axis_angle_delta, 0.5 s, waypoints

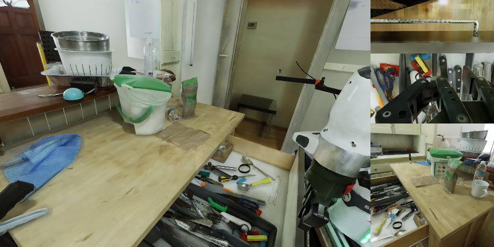R 250 191 48, 1 1 -100, 28 96 2, 28. Camera 465 538 423, 22 -87 -45, -96 -27 6

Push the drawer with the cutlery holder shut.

position: -7.9 6.2 -9.8; rotation: -0.64 0.62 0.47 1.2; gripper: 2.8
